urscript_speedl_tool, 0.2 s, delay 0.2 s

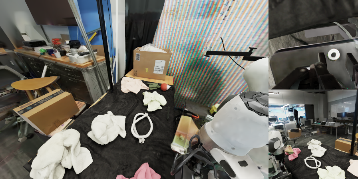R 251 445 121, 0 100 -1, 59 0 81, 27. Camera 481, 2 57 82, 100 -3 0

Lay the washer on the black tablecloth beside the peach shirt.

speedl(in_tool([-0.001, 0.000, 0.014, 0.00, 0.00, 0.00]), a=5)
rq_move(171)
